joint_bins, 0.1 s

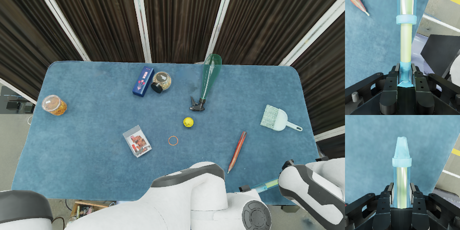R joints -4 -6 -33 -160 -8 154 -8, 310 -468 96, 0 1 -100, -92 -40 0, 26. L joints -16 15 -49 -138 21 147 -60, 194 -203 97, 0 0 -100, -92 -40 0, 18. Camera 243 -11 870, 35 2 -94, 10 -100 1

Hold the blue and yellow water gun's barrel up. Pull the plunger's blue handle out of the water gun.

129 131 125 131 131 127 131 0 137 124 125 124 123 130 146 0
